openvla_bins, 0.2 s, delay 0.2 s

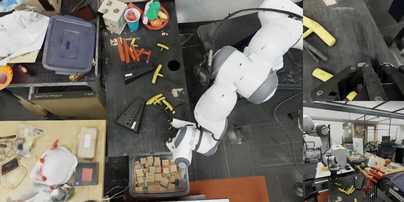R 189 123 1267, 16 -43 89, 97 23 -7, 11. Camera 1272, 0 -28 -96

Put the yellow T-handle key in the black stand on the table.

127 128 115 128 128 128 115
